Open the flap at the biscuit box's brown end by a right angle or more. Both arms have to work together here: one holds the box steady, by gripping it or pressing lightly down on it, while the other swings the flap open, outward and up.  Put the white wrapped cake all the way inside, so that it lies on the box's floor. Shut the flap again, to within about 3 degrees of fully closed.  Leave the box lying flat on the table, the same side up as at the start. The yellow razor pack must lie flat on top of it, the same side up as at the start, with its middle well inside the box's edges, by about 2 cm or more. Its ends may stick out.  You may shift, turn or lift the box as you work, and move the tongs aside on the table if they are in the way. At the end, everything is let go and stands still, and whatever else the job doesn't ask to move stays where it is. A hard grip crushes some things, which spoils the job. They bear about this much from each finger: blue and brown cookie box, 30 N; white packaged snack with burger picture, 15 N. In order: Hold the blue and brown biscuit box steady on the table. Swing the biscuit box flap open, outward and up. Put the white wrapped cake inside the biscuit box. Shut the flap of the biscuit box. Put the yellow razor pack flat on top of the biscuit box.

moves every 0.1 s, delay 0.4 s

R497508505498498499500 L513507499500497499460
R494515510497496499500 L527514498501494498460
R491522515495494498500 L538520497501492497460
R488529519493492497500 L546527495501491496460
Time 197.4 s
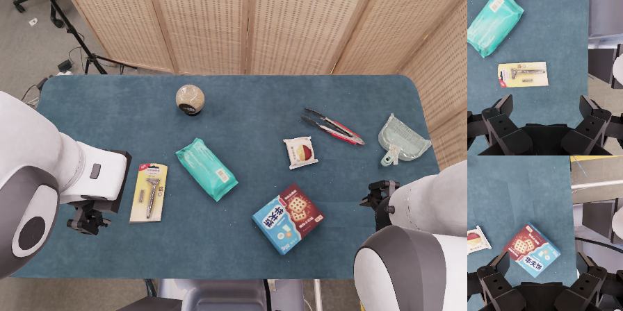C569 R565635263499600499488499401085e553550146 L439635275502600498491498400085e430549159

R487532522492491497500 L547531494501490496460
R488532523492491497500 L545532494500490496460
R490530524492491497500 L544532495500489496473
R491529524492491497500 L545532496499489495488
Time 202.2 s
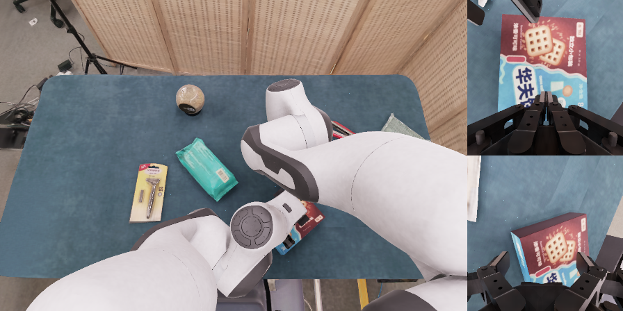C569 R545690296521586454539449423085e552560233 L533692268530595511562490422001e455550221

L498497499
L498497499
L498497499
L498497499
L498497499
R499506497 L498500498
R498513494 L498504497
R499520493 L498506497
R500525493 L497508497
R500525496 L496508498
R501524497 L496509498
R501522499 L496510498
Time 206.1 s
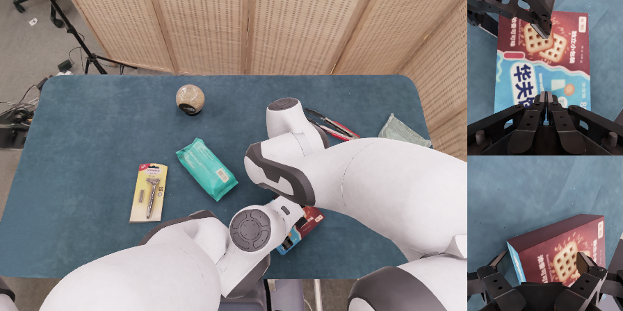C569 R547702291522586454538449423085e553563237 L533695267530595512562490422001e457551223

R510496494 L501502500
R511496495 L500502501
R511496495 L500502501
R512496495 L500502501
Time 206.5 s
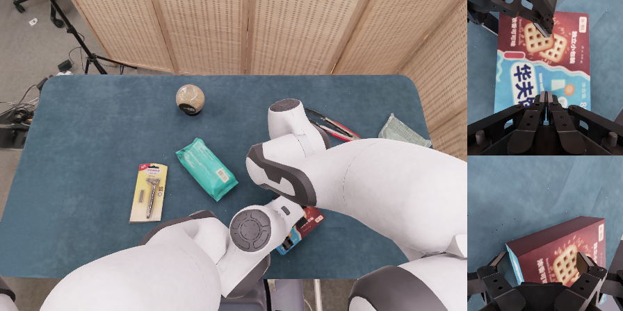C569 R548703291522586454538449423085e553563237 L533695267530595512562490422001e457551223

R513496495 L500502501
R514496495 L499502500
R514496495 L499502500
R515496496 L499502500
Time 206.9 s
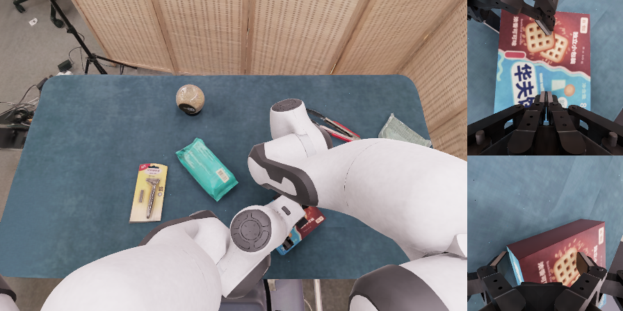C569 R549703292522586454537449422085e553563237 L533695267530595512562490422001e457551223

R516496496 L499502500
R518496496 L499502500
R519496496499498502500 L499502500
R521495496 L498502500
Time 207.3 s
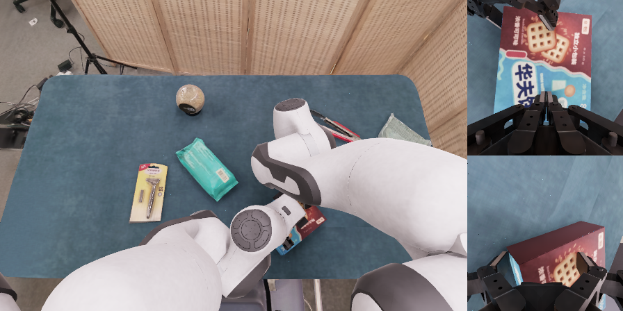C569 R552703292522586454536449422085e554563237 L533695267530595512562490422001e457551223

R522495497 L498502500
R523494498 L498502500
R524494499 L498502500
R522493500 L498502500
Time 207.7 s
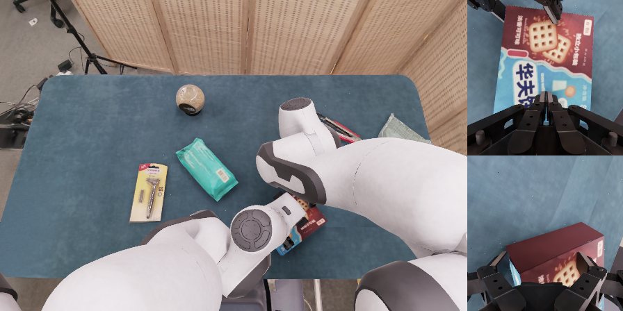C569 R555703293522586455536449422085e555563237 L533695267530595512562490422001e457551223

R521492501 L498502500
R520485503 L498502500
R520479505 L498502500
R516474503 L498502500
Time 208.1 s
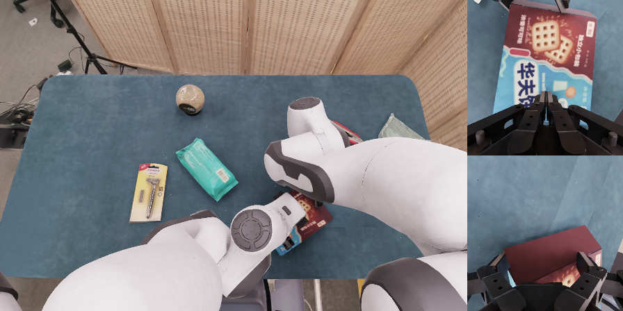C569 R561703293522586455536449422085e556563237 L533695268530595512562490422001e457551223

R512470500 L498502500
R505468495498498502500 L498502500
R500468492498498502500 L498502500
R495470488498498502500 L498502500
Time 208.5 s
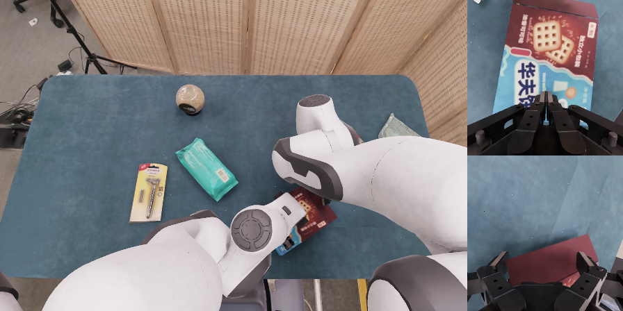C569 R566702295522587455536450422085e558563237 L533695268530595512562490422001e457552223

R491473484498498502500 L498502500
R491479484498498503500 L498502500
R496482486498499503500 L498502500
R501485488497499503500 L498501500
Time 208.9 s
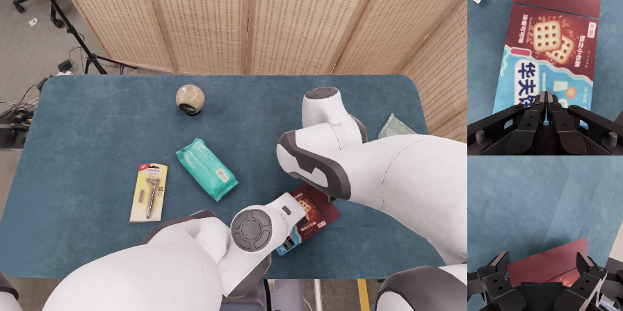C569 R568695296523587456536450421085e558561234 L533695268530595512562490422001e457552223

R504486490497499503500 L498501500
R506486492497499503500 L498501500
R509486493497500503500 L498501500
R511485495497500503500 L498501500
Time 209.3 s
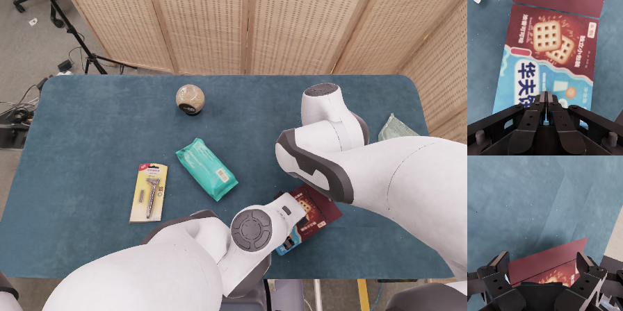C569 R566692296523587457537451421085e558559232 L533695268530595512562490422001e457552223

R510485496497500503500 L498501500
R508486496497499503500 L497501500
R504487495497499503500 L497501500
R502488494497499503500 L497501500
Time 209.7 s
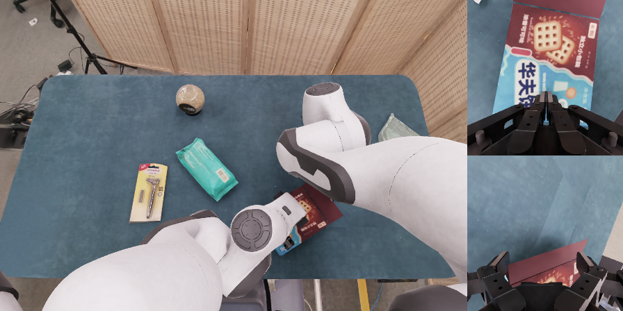C569 R567691296523587456537451421085e558559232 L533695268530595512562490422001e457552223

R501489494498499502500 L497501499
R501489494498499503500 L497501499
R500490496498499502500 L497501499
R499493497 L497501500
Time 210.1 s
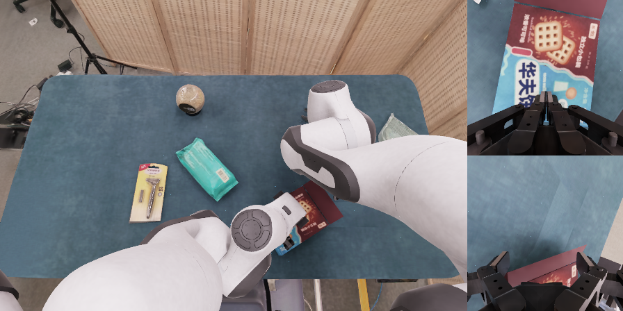C569 R569690296523587456537450421085e559559231 L533695268530595512562490422001e457552223

R497497498 L497501500
R496500499 L497501499
R495502499 L497501500
R496503499 L497501500
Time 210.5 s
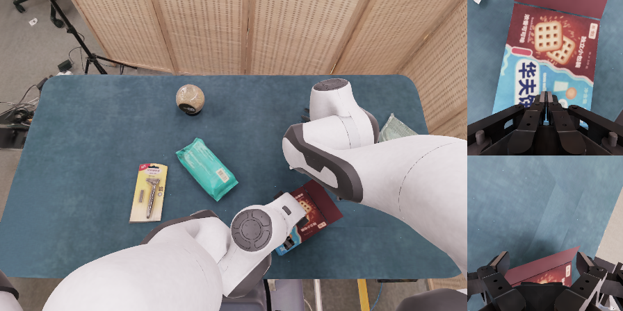C569 R571688295523586455538449423085e559558231 L533695268530595512562490422001e457552223

R497503499 L497501499
R497502499 L497501499
R497502499 L497501500
R497502499 L497501499
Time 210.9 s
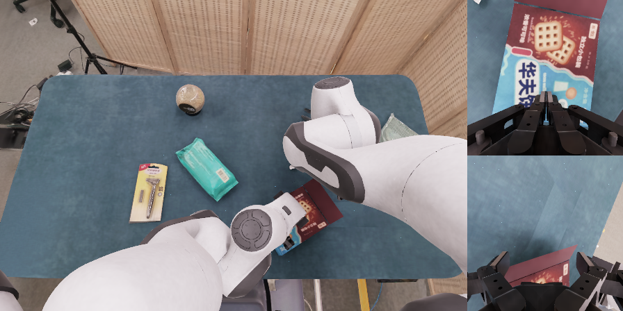C569 R570687295523586454539449423085e559557230 L533695268530595512562490422001e457552223

R497502499 L497501499
R497502499 L497501500
R497502499 L497501500
R498502499 L497501499
R498502499 L497501500
R498502499 L497501499
R499499507497494505500 L497501499
R501497514495488509500 L497501499
R499497523492484512500 L497501500
R497500531491482513500 L498501499
R496504537491481513500 L498501499
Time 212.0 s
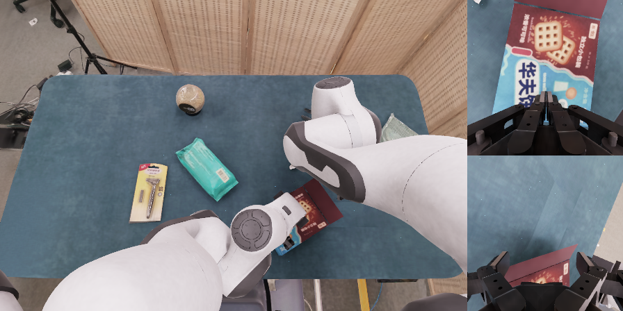C569 R570687295522586454540449423085e559558230 L533695268530595512562490422001e457552223

R497508540491481513500 L498501499
R500509541491481513500 L498501499
R501509541491481513500 L498501499
R502509541492482513500 L498501499
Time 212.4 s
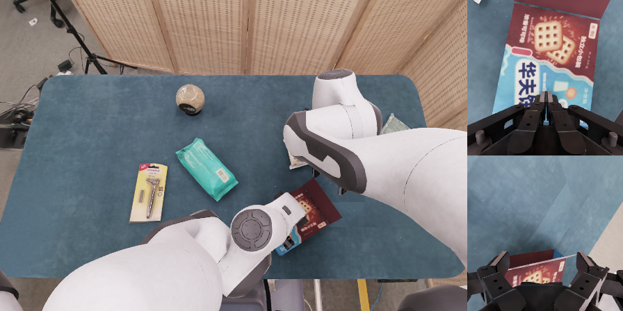C569 R568685298519585452557450434085e560559232 L533695268530595512562490422001e457552223

R501509540492482513500 L498501499
R501510540493482513500 L498501499
R500510539493482513500 L498501499
R500511539493482513500 L498501499
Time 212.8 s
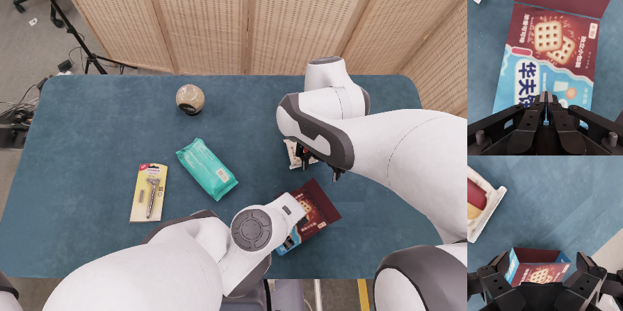C569 R563688307516583447578457455085e561568241 L533695268530595512562490422001e457552223

R501512538493482513500 L498501499
R505509531495488509500 L498501499
R507510529496489508500 L498501499
R508510526496490507500 L498501499
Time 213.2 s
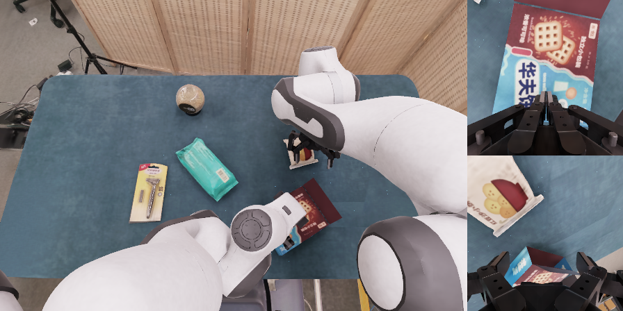C569 R560690314514582444590466473085e561576248 L533695268530595512562490422001e457552223

R508509525497490506500 L498501499
R510507522498493503500 L498501499
R511507520498492503500 L498501499
R512506518498492503500 L498501499
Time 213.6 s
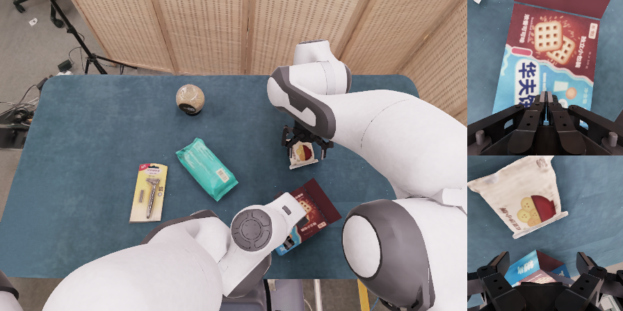C569 R556693321511579440597480490085e561586254 L533695268530595512562490422001e457552223

R512506517498491504500 L498501499
R512507517498491503500 L498501499
R513508515497488506500 L498501499
R513509514496485508500 L498501499
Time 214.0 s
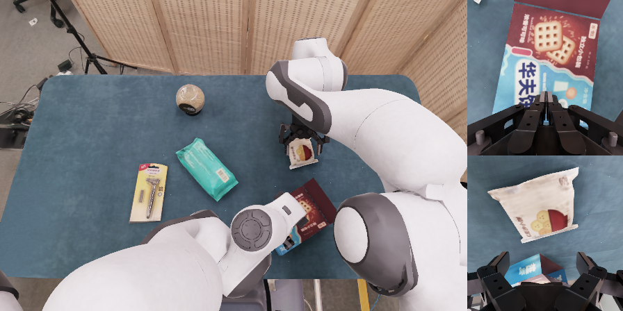C569 R554695324508578438599488498085e561593257 L533695268530595512562490422001e457552223

R515508513498488505500 L498501499
R516506512499493501500 L498501499
R518504511501496497500 L498501499
R518501509501498495500 L498501499
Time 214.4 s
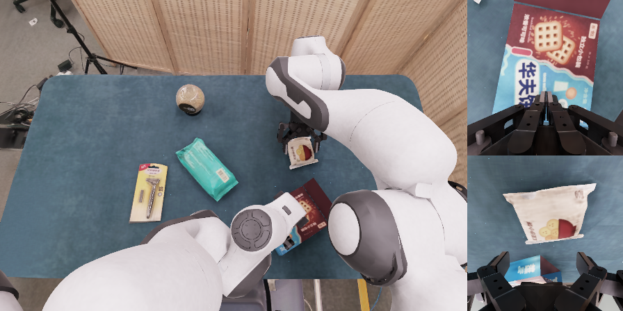C569 R553696326507577436600498508085e561597259 L533695268530595512562490422001e457552223

R518500509501498494500 L498501499
R518500508501498494500 L498501499
R517501507501498494500 L498501499
R512502505501499496500 L498501499
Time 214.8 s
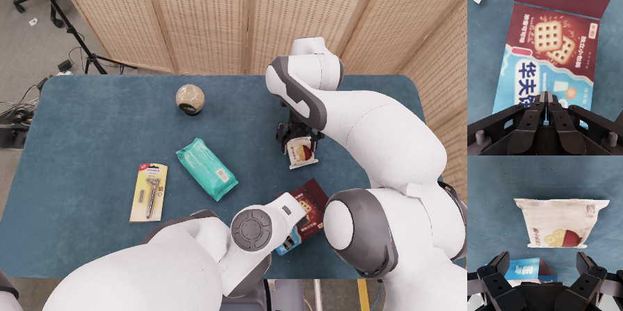C569 R552698327505576435599506514085e561602260 L533695268530595512562490422001e457552223

R507502503 L498501499
R503501501 L498501499
L498501499
L498501499
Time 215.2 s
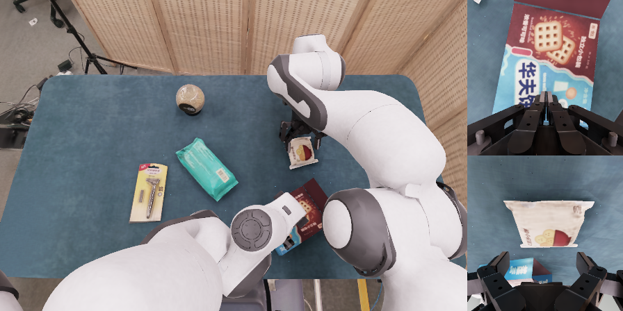C569 R556698329509576436599502515085e561603261 L533695268530595512562490422001e457552223

L498501499
L498501499
L498501499
L498501499
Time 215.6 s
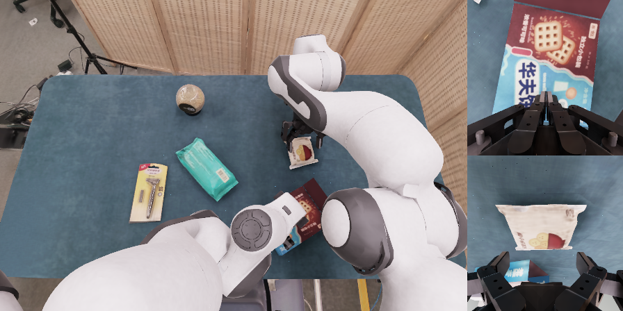C569 R557698329509576436599501516085e561605261 L533695268530595512562490422001e457552223

L498501499
L498501499
L498501499
L498501499
R498502501 L498501499
R498506504 L498501499
R498509504 L498501499
R499512503 L498501499
R500515503 L498501499
R500517503 L498501499
R501517504 L498501499
R501518504 L498501499
R501517505 L498501499
R500517506 L498501499
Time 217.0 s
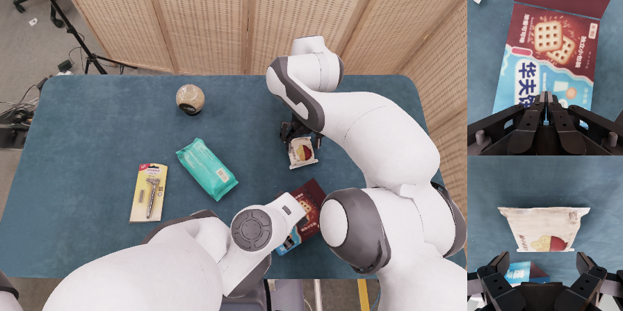C569 R556700329509576436599501516085e561606261 L533695268530595512562490422001e457552223

R500516506 L498501499
R500515507 L498501499
R501514507 L498501499
R501513507 L498501499
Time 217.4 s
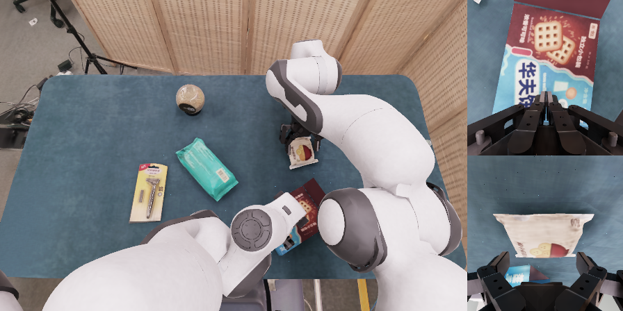C569 R556702328509575435599501516085e561607262 L533695268530595512562490422001e457552223

R501511507 L498501499
R501510506 L498501499
R500509506502500499490 L498501499
R500509506502500499490 L498501499
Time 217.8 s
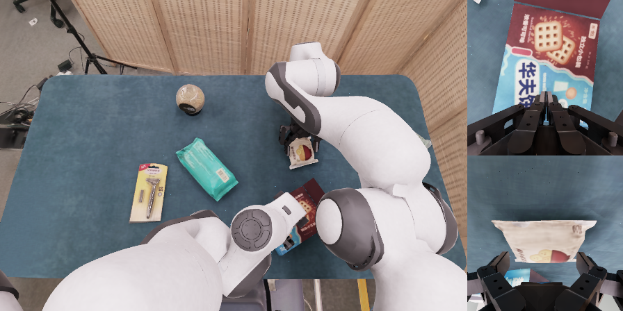C569 R556704328509575435599501516085e561609262 L533695268530595512562490422001e457552223

R500508505502500499491 L498501499
R500507504 L498501499
R500507502 L498501499
R500506502 L498501499
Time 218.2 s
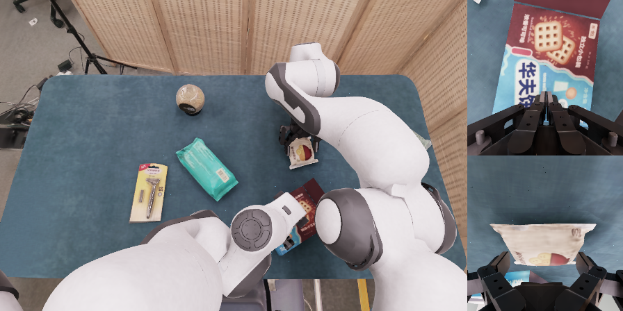C569 R557705329510576435599501516075e560610262 L533695268530595512562490422001e457552223

R500505502 L498501499
R500504501 L498501499
R500503501 L498501499
L498501499
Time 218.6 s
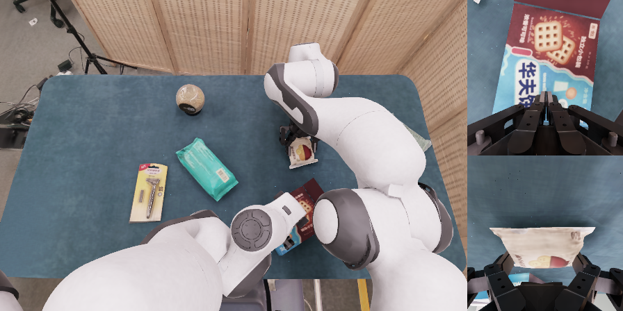C569 R556706330510576436599500516075e560611262 L533695268530595512562490422001e457552223

L498501499
L498501499
R500496500 L498501499
R500493500 L498501499
